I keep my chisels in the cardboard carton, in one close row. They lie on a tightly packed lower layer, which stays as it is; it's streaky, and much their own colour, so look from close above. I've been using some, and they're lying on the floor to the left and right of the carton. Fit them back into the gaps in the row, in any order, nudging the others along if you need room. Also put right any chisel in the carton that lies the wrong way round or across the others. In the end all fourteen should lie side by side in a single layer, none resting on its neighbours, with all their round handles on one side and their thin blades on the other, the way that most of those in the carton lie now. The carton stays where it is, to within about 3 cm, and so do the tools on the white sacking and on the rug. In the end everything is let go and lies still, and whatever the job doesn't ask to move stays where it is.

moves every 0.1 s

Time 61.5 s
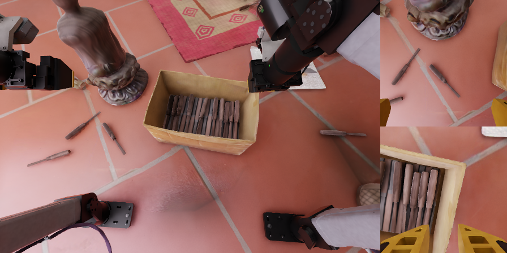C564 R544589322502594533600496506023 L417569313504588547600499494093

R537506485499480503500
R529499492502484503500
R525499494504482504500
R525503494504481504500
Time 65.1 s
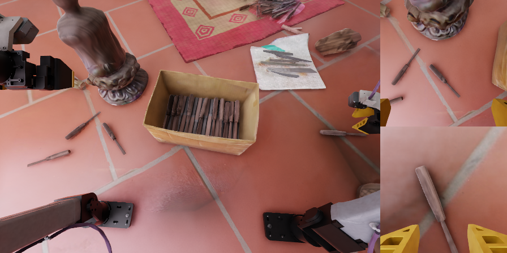C564 R632622311475596512538498593039 L417569313504588547600499494093

R499501491498498504500
R496500492497499505500
R494499492497500505500
R493500492497500505500
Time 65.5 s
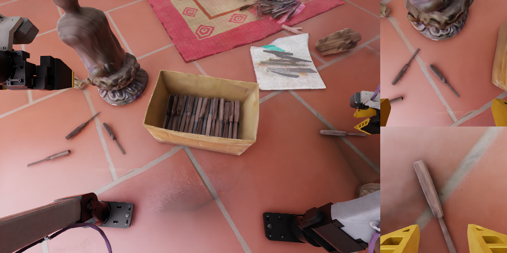C564 R633622311476596512536498593039 L417569313504588547600499494093

R492500491497500505500
R492500491497501505500
R493500492498501505500
R494500495499501504500
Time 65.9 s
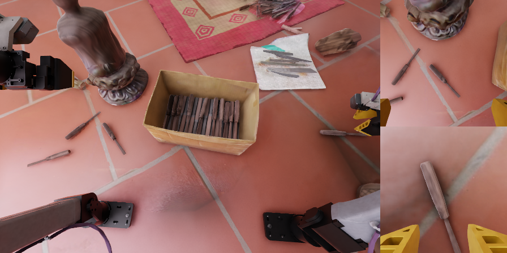C564 R632622309474596510536500593039 L417569313504588547600499494093

R496500497
R496501500
R496501501
R497501501
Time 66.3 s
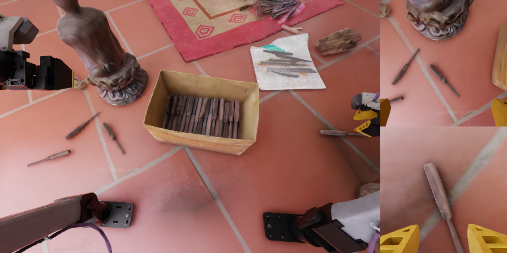C564 R632622309472596510536501593039 L417569313504588547600499494093

R498501501
R498501500
hold
hold
